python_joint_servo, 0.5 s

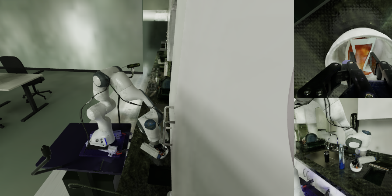R joints -34 8 3 -137 34 143 -109, 464 -215 44, 22 26 -94, -78 63 0, 28. Camera 388 -977 902, -2 88 -47, 100 3 0
arm.servo_j([-0.593, 0.147, 0.060, -2.384, 0.585, 2.504, -1.907])
arm.gripper.move(0.028)

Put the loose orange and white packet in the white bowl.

arm.servo_j([-0.589, 0.153, 0.059, -2.378, 0.584, 2.501, -1.905])
arm.gripper.move(0.005)
